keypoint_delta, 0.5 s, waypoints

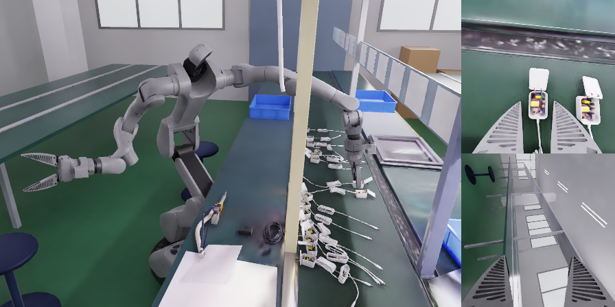R -754 556 1137, -78 -18 -60, 6 -98 21, 119. L 627 796 1523, 19 98 -1, -7 0 -100, 57. Base. Head 32 44. Camera 822, 0 39 92, 100 0 0

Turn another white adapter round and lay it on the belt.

R500499500501503501499502500 L493483499500500497501499506 E500500
